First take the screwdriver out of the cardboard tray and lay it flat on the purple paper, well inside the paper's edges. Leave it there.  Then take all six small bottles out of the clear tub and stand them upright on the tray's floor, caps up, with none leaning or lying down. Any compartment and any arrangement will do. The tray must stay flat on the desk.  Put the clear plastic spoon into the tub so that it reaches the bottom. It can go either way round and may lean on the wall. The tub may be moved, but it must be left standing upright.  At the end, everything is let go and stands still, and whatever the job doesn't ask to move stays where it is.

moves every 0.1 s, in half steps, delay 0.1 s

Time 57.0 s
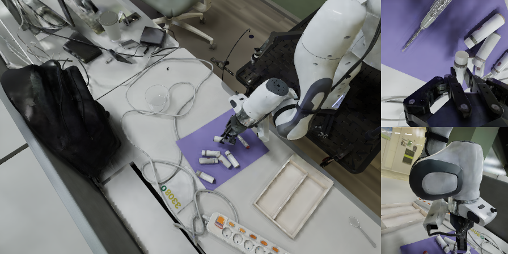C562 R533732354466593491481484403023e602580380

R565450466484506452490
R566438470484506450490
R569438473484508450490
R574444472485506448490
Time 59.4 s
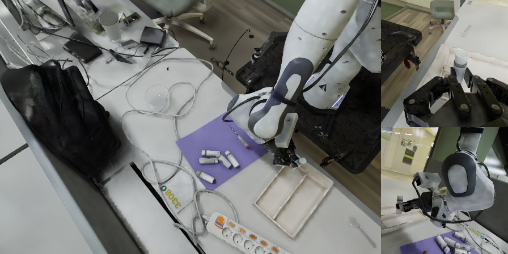C562 R600720324575551457453496412022e596581387

R516552488495504474490
R502556494495502480490
R493552496496502482490
R490548499496502484490
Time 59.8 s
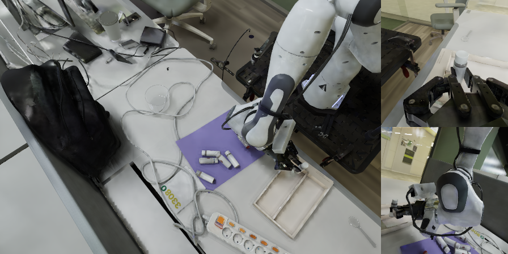C562 R603728323579542456452499412022e587590384

R489532501497502487490
R491526502498500491490
R491522504500500494490
R492518506
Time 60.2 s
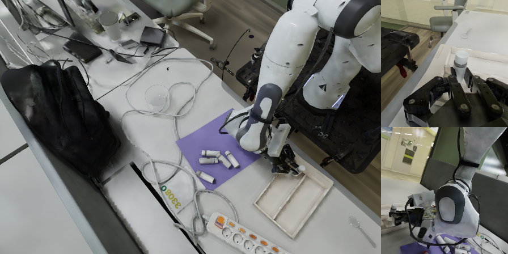C562 R603733322580539454451499413022e582595383

R492514508
R494516509
R494518509
R494516509
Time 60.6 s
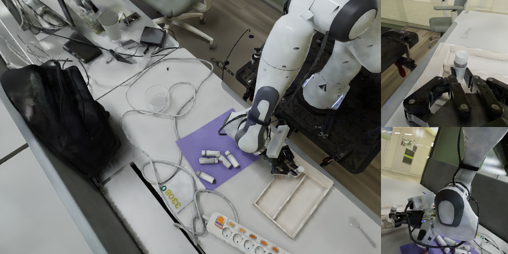C562 R603734322580538454451499413022e581597383

R493518511
R493520511
R493518511
R493514511
